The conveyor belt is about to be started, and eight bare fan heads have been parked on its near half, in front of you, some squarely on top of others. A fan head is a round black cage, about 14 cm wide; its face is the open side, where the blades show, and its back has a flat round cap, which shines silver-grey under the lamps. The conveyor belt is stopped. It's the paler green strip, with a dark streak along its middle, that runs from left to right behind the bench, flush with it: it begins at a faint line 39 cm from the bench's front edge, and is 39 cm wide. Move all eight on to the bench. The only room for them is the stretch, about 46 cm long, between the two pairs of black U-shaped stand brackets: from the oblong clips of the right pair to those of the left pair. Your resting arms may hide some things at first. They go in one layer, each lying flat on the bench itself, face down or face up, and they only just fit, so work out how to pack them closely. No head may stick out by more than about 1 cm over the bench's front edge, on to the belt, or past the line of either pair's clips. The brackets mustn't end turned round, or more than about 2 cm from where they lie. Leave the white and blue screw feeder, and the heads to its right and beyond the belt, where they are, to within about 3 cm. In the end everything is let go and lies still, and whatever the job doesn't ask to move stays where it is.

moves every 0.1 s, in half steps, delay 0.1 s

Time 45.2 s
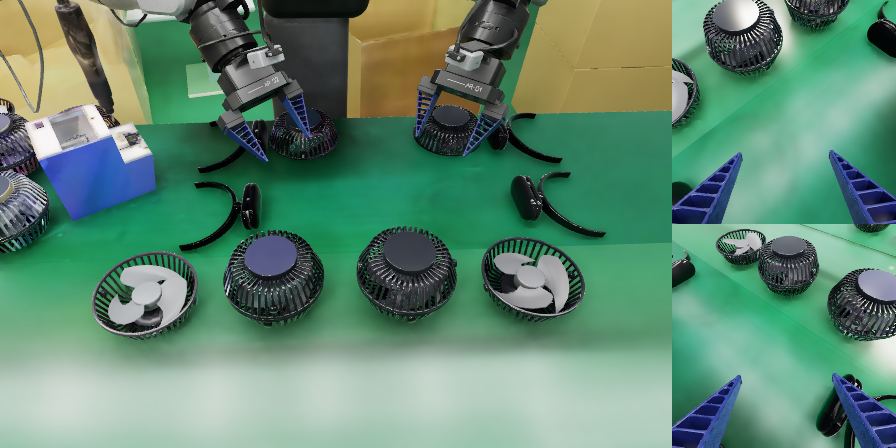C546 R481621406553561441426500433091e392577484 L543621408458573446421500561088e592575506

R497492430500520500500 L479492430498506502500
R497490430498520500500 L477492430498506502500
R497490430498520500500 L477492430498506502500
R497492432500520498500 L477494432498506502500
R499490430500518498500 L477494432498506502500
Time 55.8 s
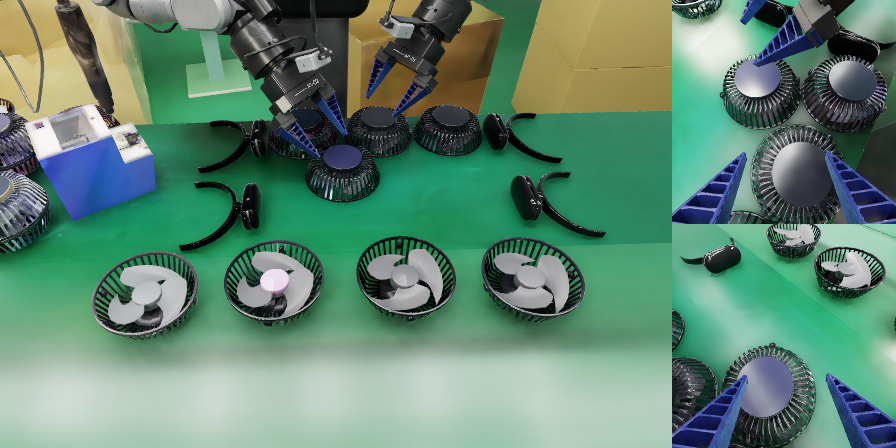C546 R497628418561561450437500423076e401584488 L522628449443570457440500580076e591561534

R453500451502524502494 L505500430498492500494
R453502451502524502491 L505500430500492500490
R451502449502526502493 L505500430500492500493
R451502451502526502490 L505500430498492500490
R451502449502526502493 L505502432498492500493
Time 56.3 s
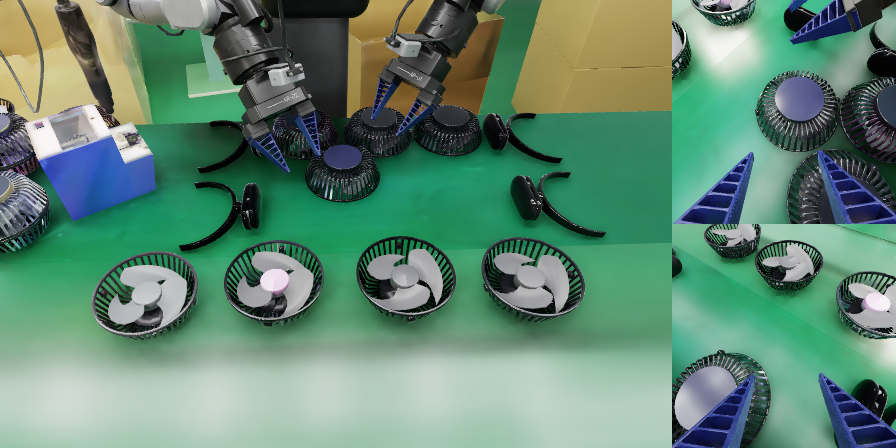C546 R485628405548563439421500438062e403585489 L523628431446570453434500575062e589572522

R451502451502526502500 L505502430500490500500
R451502449502526502500 L505502430500490500500
R453502449502526500500 L505500430500492500500
R453502449502526500500 L505502432500492500500
R451502451502524502500 L505502430498492500500
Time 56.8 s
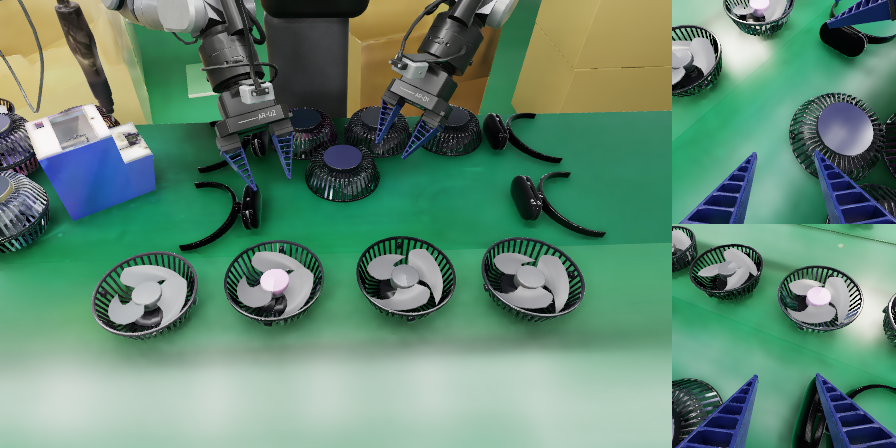C546 R473629393532565431409500458059e408587487 L524629414450570449428500570058e585580509

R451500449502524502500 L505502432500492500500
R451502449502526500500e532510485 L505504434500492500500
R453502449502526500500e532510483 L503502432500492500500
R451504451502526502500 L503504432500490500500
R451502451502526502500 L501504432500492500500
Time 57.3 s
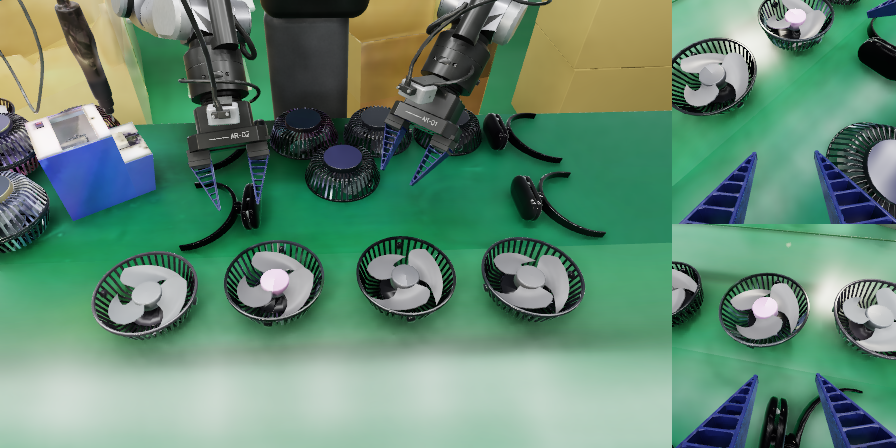C546 R460629380515566427402500480059e414589482 L526629397454569444423501564058e582584495

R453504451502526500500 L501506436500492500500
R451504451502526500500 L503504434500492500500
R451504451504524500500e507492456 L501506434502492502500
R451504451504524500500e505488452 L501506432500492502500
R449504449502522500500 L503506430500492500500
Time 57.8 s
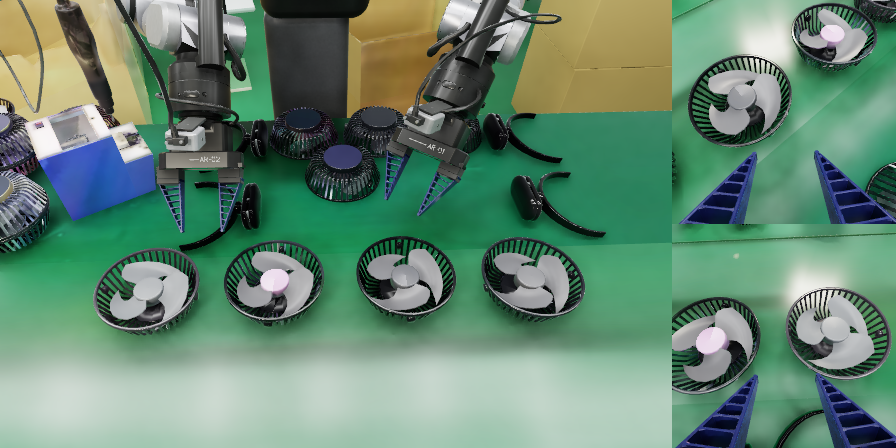C546 R448630367498568427400500502059e418588473 L527631380458569442419500558058e577585482

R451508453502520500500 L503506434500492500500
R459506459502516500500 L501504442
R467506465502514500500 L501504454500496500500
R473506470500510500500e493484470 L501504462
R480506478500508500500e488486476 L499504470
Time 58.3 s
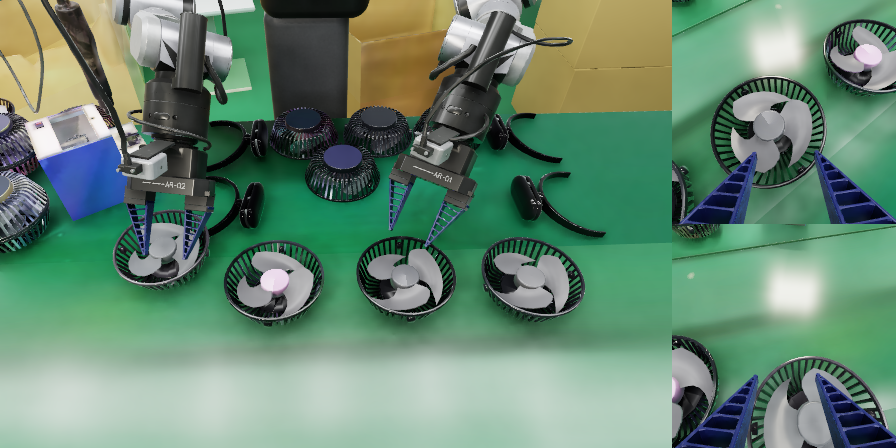C546 R438631357488569429401501517059e420585464 L528632366461569439416500555058e572583471

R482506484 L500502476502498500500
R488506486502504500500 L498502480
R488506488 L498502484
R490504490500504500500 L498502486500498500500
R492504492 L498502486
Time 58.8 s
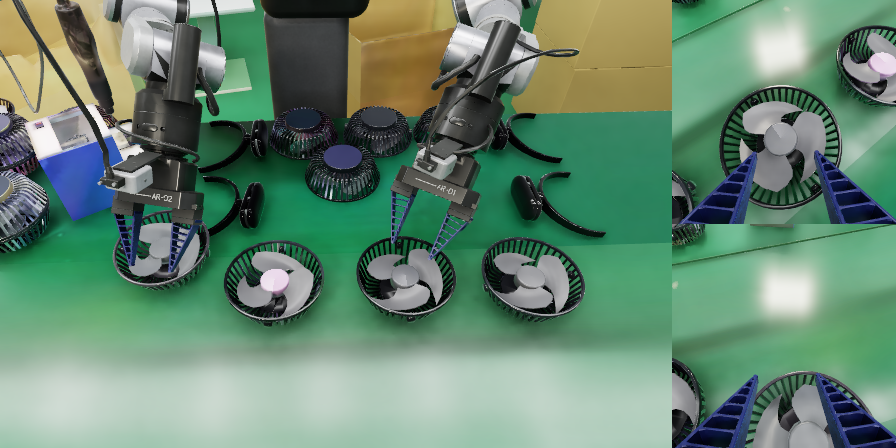C546 R435632354485569430402500520059e419583460 L528632362462570439415500553058e571582466

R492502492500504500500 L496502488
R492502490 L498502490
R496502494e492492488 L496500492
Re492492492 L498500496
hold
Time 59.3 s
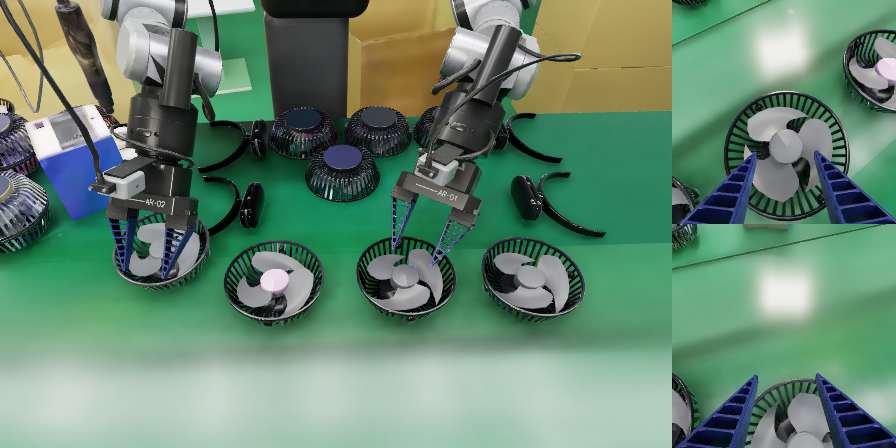C546 R433632352484569430403500522059e418582460 L528632359462570439415500553058e569581464

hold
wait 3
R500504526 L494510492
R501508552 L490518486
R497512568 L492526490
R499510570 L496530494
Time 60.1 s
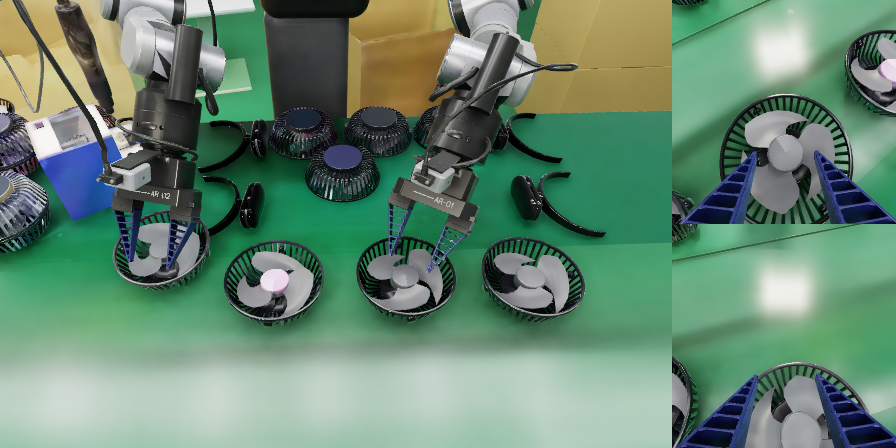C546 R433634360484569430402500522059e416584465 L527635357462570439415500553058e568581463

R499522562 L498528498
R499532552 L500520500
R499522528 L500510500
R500516510 L500508500
R500516498 L498508500
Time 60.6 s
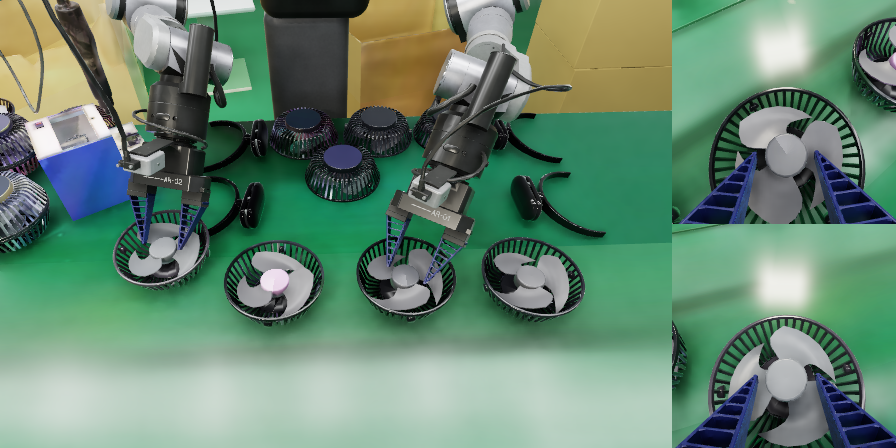C546 R433639370484569430402500522059e414587475 L526640357462570439415500553058e566581462

R500516502500502500462 L500508500500498500463
R500510502500502500462 L500504500500498500463
R502502502500500500476 L500502502500500500476
R500500502502500500488 L502500502500500500489
R500490502502500500488 L502488502500500500489
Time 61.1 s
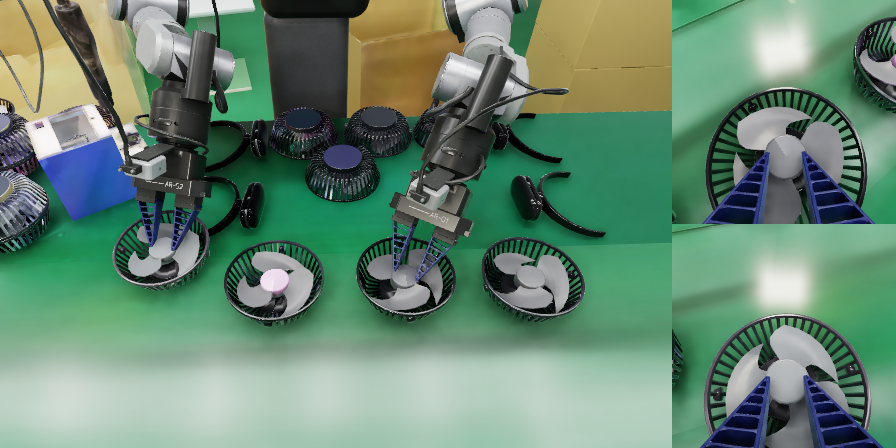C546 R433641370484569430403500522034e414587475 L526640357462570439415500553033e566581462

R500478502500502500488 L502478502500500500489
R500458498 L502458498
R498446496 L504448496
R500462494 L502462494
R498484496 L502484494
